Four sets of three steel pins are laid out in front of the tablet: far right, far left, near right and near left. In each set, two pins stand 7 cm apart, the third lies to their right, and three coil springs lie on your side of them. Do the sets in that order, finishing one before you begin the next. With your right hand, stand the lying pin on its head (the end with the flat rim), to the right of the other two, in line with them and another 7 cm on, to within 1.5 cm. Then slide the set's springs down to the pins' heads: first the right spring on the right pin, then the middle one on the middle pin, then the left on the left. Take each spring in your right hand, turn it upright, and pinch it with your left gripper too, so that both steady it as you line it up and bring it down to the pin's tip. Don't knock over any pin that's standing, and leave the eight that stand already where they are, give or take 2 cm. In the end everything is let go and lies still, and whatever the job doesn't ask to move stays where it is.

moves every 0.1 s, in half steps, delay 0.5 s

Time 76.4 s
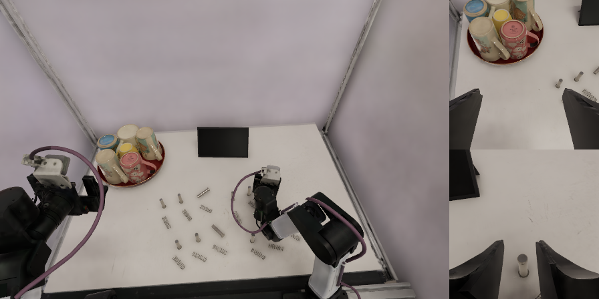C548 R533692386521511597598503478036 L403629339503528596600504496087

R500492500
R500496500
hold
hold
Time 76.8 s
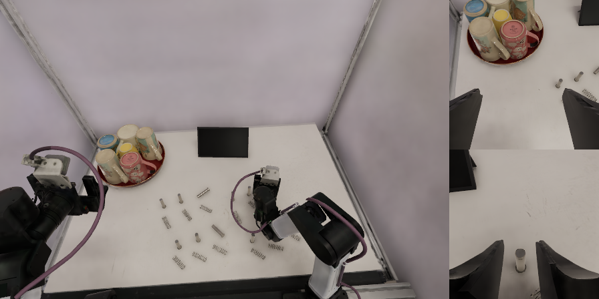C548 R533694386521514597598500479036 L403629339503528596600504496087

hold
R501476498497494501500
R503454495493488501500
R505456487487476500500
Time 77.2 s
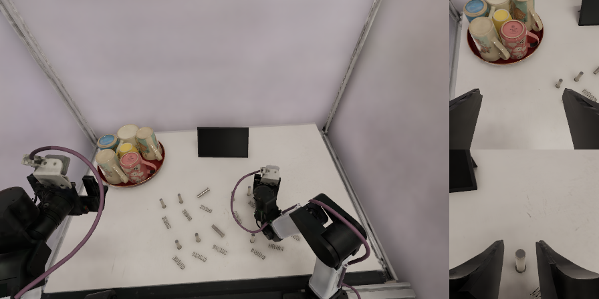C548 R533693385521514597598500479036 L403629339503528596600504496087

R509474482479468498500
R510522476470460493500
R505562469461454489500
R501582462457450487500
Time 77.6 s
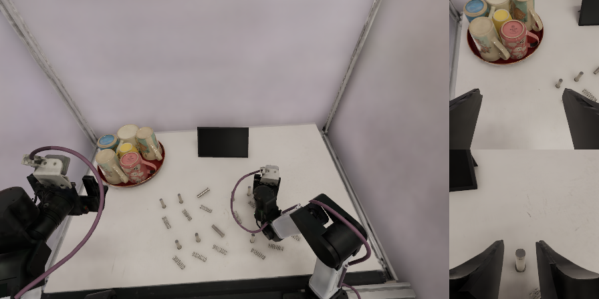C548 R533692385519515597598499481036 L403629339503528596600504496087

R499590454456448489500
R498590452458448489500
R495586453461448493500
R494574459469458495500
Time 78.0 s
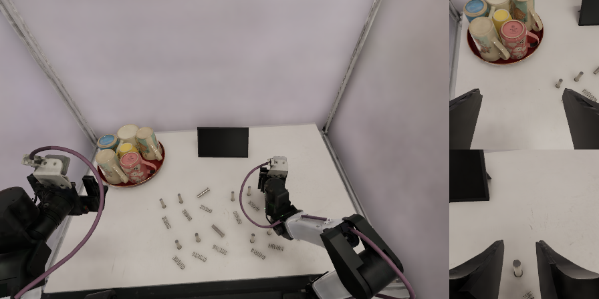C548 R535681385510515598599502490036 L403629339503528596600504496087

R493568461472464497500
R492560464477468497500
R495556466479472498500
R499554468479476496500
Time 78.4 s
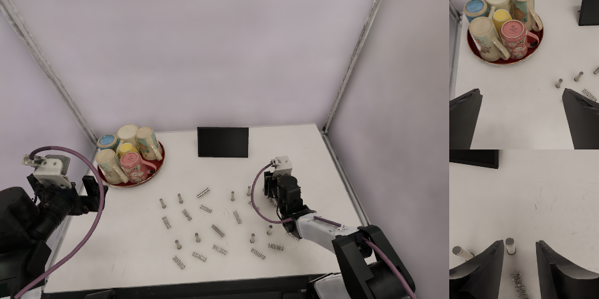C548 R537689381488532594599497514036 L403629339503528596600504496087

R499548472483482498500
R500546475483482498500
R501546476483484498500
R505550478483484498500
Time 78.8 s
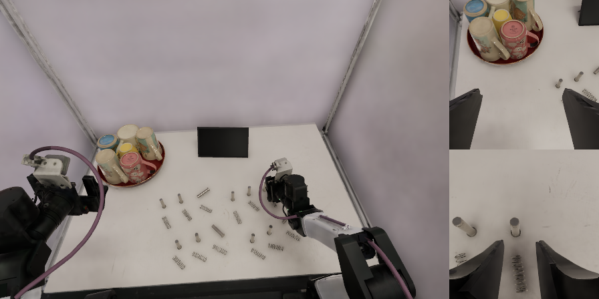C548 R536694378474542587596498530036 L403629339503528596600504496087

R504546479483486498500
R502542483485490499500
R500534487488494501500
R498528490491496500500
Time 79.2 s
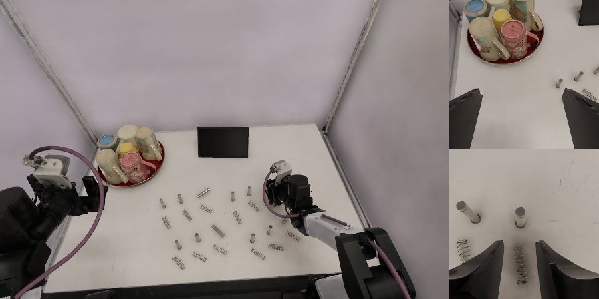C548 R536697376467546583593499538036 L403629339503528596600504496087

R499526493491498500500
R501526494491498500500
R501522494493500501500
R502514496
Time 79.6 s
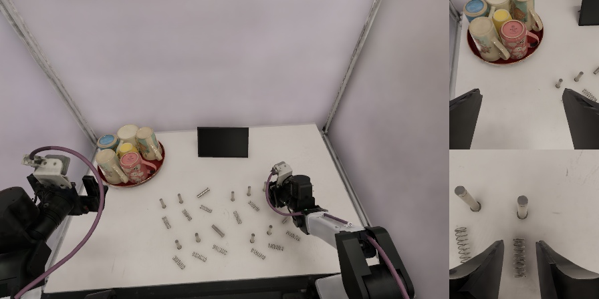C548 R537699374463549579590499543036 L403629339503528596600504496087

R501504498
hold
hold
hold
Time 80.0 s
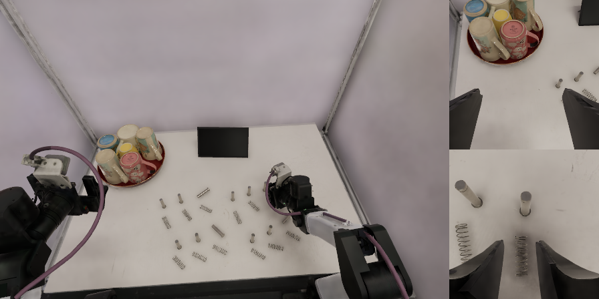C548 R536702374462551577590500544036 L403629339503528596600504496087

hold
R500514500
R501528503
R501540503
R500540504
R498526508
R498512512508498502500
R497502514510498503500
R498504508506500501500
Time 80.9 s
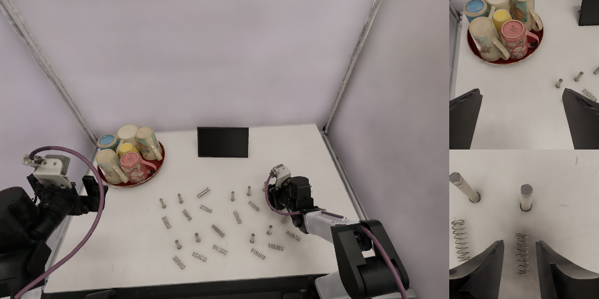C548 R537706373462553576590501544036 L403629339503528596600504496087

R498504504504500502494
R498506499502500501494
R499508497502500501491
R500508496500500500495
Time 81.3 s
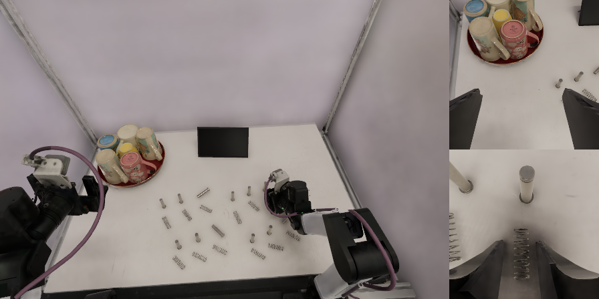C548 R537711373462554575590502544036 L403629339503528596600504496087

R500508496500500500491
R498508495498500499494
R501508494498500499476
R499508493498500499479
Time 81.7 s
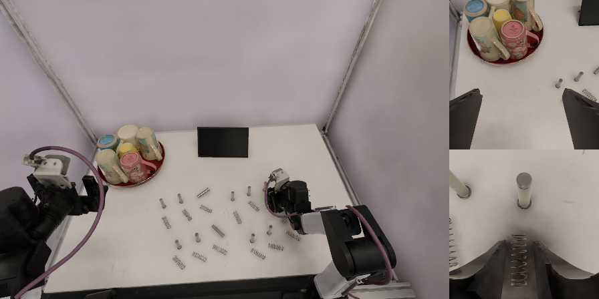C548 R537711374461552576590501544031 L403629339503528596600504496087

R499508493498500499487
R501508494497500501487
R500508496496500500487
R513484484490504502490
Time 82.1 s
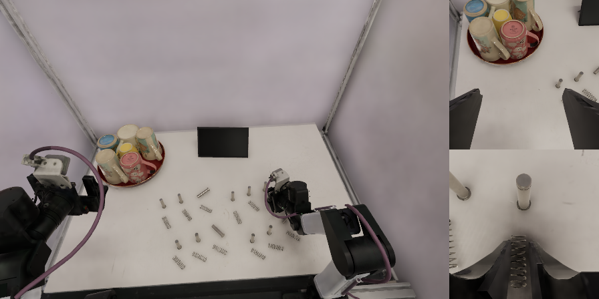C548 R537711375461551577590501544021 L403629339503528596600504496087

R526458475484510505490
R527458474484510505490
R524446483478518509490 L527508509499506502460
R516442495472524515490 L552516518497514501460
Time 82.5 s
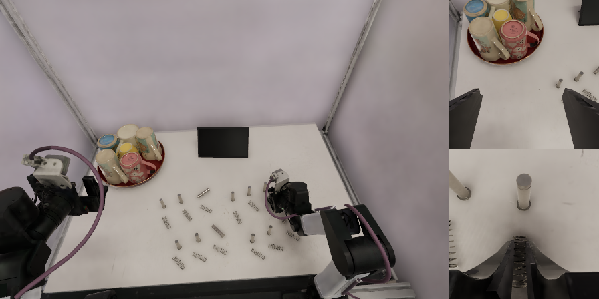C548 R537711375461550577590501544014 L403629339503528596600504496087

R512444504467528516490 L576524528496518503460
R513444505467532516490 L574530536495516502487
R514456503470530514490 L558530537496508500492
R513464500468532513490 L555528538496506500500
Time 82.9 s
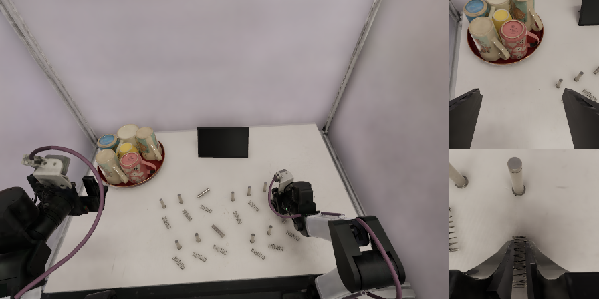C548 R540709371464555575591504541014 L403629339503528596600504496082

R513464505469534511490 L558526537498506499500
R511464508474532511490 L555520533500508500500
R511466510472532510490 L563522535500510500500
R510474507469532511490 L567522537500510500500
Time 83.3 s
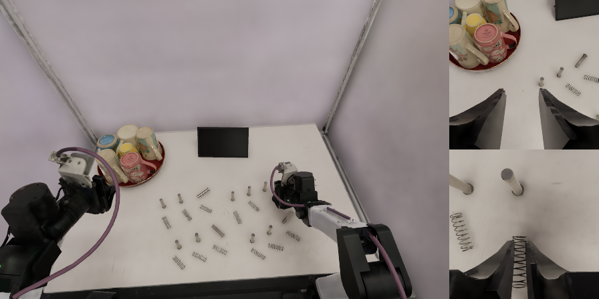C548 R540704371466564569594516531014 L416632342517531594598506481037

R510476507470530509490 L564518533500510500500
R508472511472530510490 L568520533500512500500
R509474509469532511490 L567522535500512500500
R509474509472530510490 L563516531501512498500
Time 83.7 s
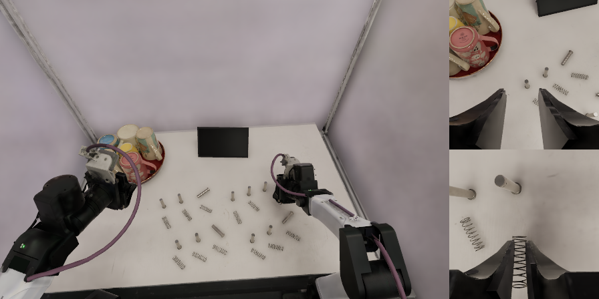C548 R541700371470571563595525516014 L427636346524534591596506473036

R508474511470532509490 L571518532501514498500
R507474508470532509490 L576520533499516497500
R507474508473530509490 L570514530502516496500
R507474508470532509490 L576514531502518496500
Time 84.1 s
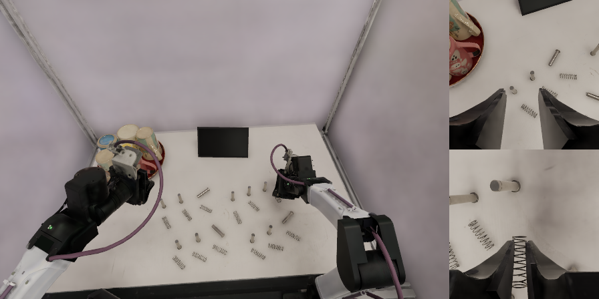C548 R540699372473579555595531501014 L438641351531538587593507464036

R506474505470532509490 L581506531503520495500
R505474507471530508490 L580500528503520495500
R503476506470530509490 L586498529503522495500
R502476505468532510490 L588488530505522494500
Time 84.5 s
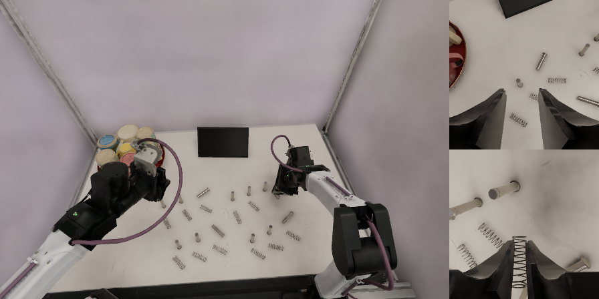C548 R540697373475585546592536485014 L448645355537540584590507457036

R502476505470530509490 L582482529508520493500
R503476504469530511490 L586486529506522492500
R499476502468530513490 L588492530505524494500
R499474502471528512490 L582488529505522494500
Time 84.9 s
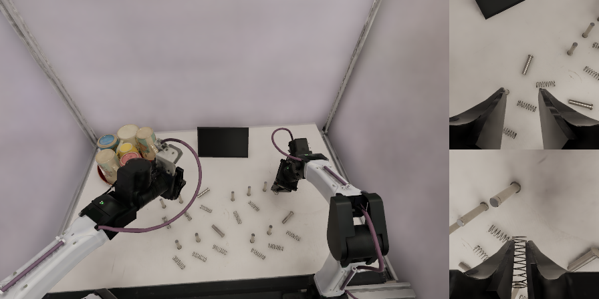C548 R540696375476590537588537469014 L459652359543545578586507449036

R496474503468528513490 L586490529505524494500
R494474499466528514490 L589492528506526497500
R493474501468526513490 L584488525507524495500
R492476498468528515490 L590494526506526497500
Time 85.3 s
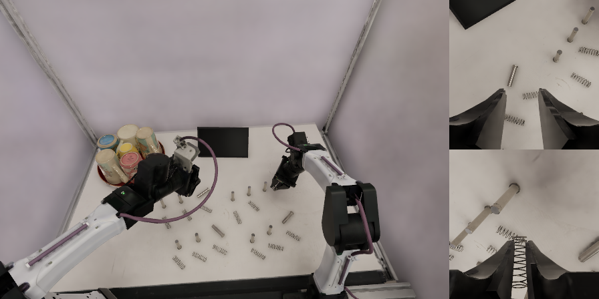C548 R540695377476593527581534453014 L470656364550546573581505442036

R491476495466530514490 L590498526505526496500
R493474496468528513490 L584494525506524497500
R492474498466528514490 L585498526505526496500
R490474497465530516490 L587500523504526497500
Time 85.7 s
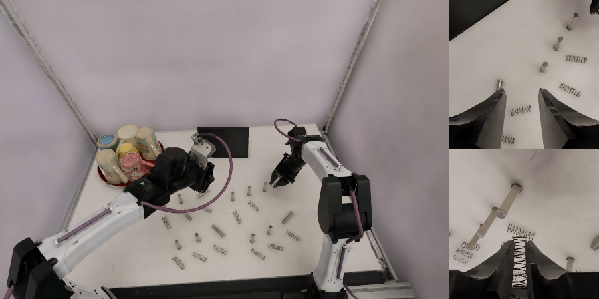C548 R539695379475595519574531441014 L480659367556547568576503436036

R491474495466528514490 L583494523505526496500
R491476495466528514490 L586500522504526497500
R489476494463530515490 L587508518503528499500
R491474495466528514490 L578506518503526499500
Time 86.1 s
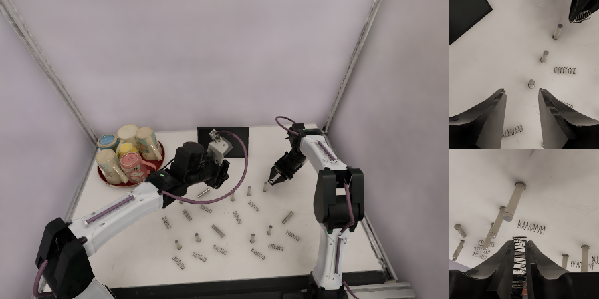C548 R538694381471595508564526427014 L493663372562549561569502428036

R489478494463528515490 L582516516500526500500
R489478494463528515490 L579522512498526504500
R489478494466526514490 L575518512498524504500
R491482491468524513490 L571522507498524504500
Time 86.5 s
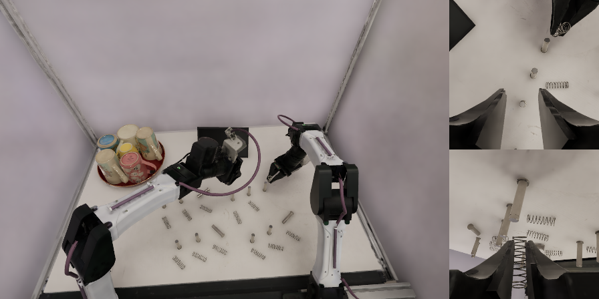C548 R537694383466594499553518417014 L504666377568548555562501421036

R491482486472520510490 L560524502495522504500
R492482489478518509490 L551520502496520503500
R493482492482514509490 L545516501498518504500
R495480493486512506490 L532514494498516504500
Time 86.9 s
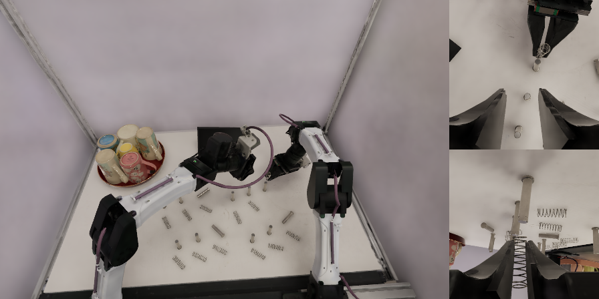C548 R536695386460591491543510410014 L517669382574548548554500416036

R497478492488510505490 L529512492498514504500
R500476491491508504490 L522510491499512502500
R500474491491506504490 L522508493499512502500
R500476491492504503490 L522510493499510502500
